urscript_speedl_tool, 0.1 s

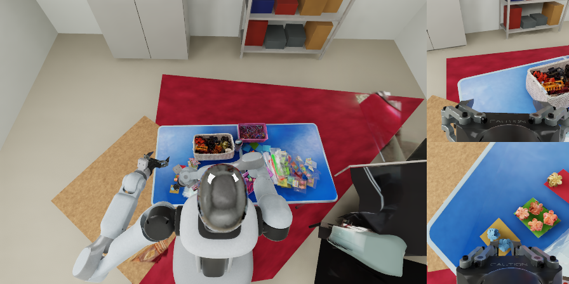R -208 1413 397, -33 94 4, 73 23 64, 21. L -279 1190 535, 24 59 77, 95 1 -30, 101. Camera 1432, 2 89 46, 100 -2 0

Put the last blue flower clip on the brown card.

speedl(in_tool([0.000, 0.000, 0.004, 0.00, 0.00, 0.00]), a=5) # right
rq_move(170) # right
speedl(in_tool([0.000, 0.000, 0.000, 0.00, 0.00, 0.00]), a=5) # left
rq_move(0) # left
